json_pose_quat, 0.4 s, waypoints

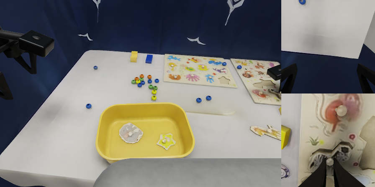R 423 -462 29, -1 0 -100, 100 8 -1, 10. L 304 341 179, -4 0 -100, -100 -1 4, 90. Base. Camera 61 61 390, 70 0 -72, 0 -100 0
{"right": {"position": [0.423, -0.462, 0.029], "rotation": [0.004, -0.679, -0.734, 0.006], "gripper": 0.010}, "left": {"position": [0.304, 0.341, 0.179], "rotation": [0.014, 0.709, -0.705, -0.011], "gripper": 0.090}, "base": [0.000, 0.000, 0.000]}

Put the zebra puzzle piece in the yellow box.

{"right": {"position": [0.428, -0.467, 0.066], "rotation": [-0.009, -0.683, -0.730, 0.000], "gripper": 0.000}, "left": {"position": [0.304, 0.341, 0.180], "rotation": [0.013, 0.709, -0.705, -0.011]}}
